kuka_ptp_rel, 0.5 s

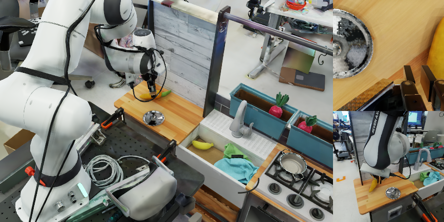R joints 23 51 -4 -109 -3 167 62, 588 201 66, 11 -2 -99, 61 79 6, 11. Camera -215 -586 1061, 54 47 -70, 66 -75 0

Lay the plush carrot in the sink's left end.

PTP_REL {A1 -2.89, A2 1.76, A3 2.71, A4 3.78, A5 1.04, A6 -1.86, A7 -1.15}
GRIP(70.9)
